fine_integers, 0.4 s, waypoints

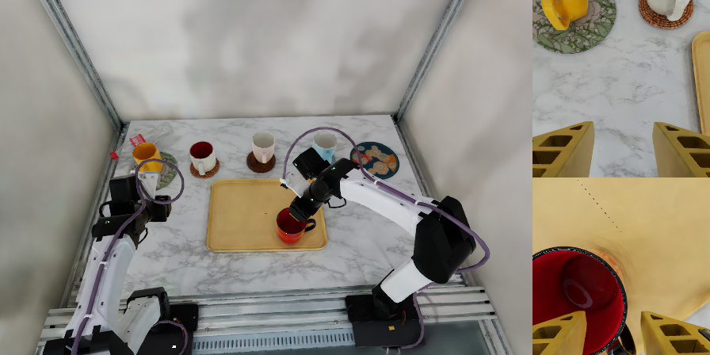R 263 -94 115, 18 25 -95, 76 -65 -3, 35. L 278 315 158, 68 -2 -73, -4 -100 0, 36. Camera -166 36 897, 57 -4 -82, -5 -100 1
26276,-9384,11456,-26899,-12293,-4066,3483,27823,31534,15841,29104,-526,11514,3568

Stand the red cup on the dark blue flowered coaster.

27234,-9061,7461,-27165,-11764,-4764,3564,27812,31510,15815,29099,-505,11504,3600
